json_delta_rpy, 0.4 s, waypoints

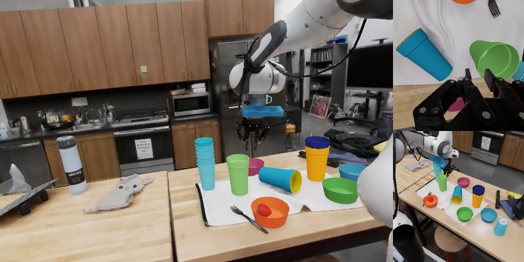R 548 37 189, 4 8 -100, 25 96 9, 31. Camera -207 435 494, 94 -23 -25, -27 -96 -10

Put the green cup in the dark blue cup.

{"arm": {"position": {"x": 0.1, "y": 11.7, "z": -46.7}, "rotation": {"roll": 1.3, "pitch": 0.7, "yaw": 0.0}, "grip": 0.36}}
